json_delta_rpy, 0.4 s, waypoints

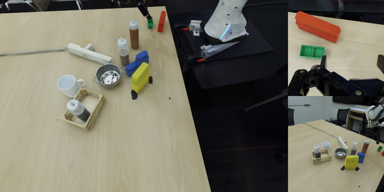R 371 -122 135, -56 5 -83, 0 100 6, 87. Camera 548 592 621, -10 -44 -89, -98 21 1

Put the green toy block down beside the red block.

{"arm": {"position": {"x": -28.8, "y": -80.9, "z": -49.3}, "rotation": {"roll": -3.2, "pitch": 11.2, "yaw": -5.2}}}
